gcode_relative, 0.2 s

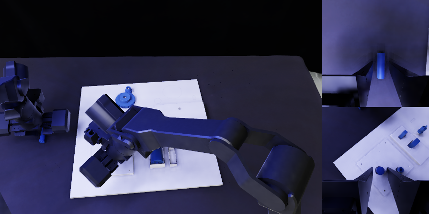R 276 120 61, 31 39 -87, 79 -61 0, 27. L 381 329 19, 25 1 -97, 6 -100 0, 30. Camera -120 -2 713, 65 -1 -76, -1 -100 0

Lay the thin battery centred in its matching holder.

T1 G91 G1 X-0.1 Y-21.3 Z23.2 A-0.2 B0.3 C-2.4 S27.5
T2 G91 G1 X-0.1 Y0.7 Z0.1 A0.0 B0.0 C0.2 S6.5
